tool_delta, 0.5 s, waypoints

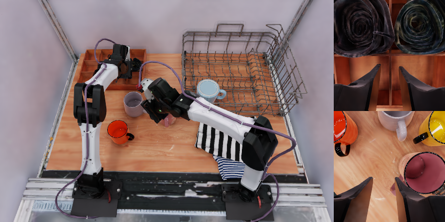R -63 782 447, -53 74 41, 61 0 79, 35. L -229 901 745, 1 78 63, 100 2 -4, 31. Camera 948, -1 86 50, 100 2 0

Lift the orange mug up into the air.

R500500500501499500499 L487501503500495498502
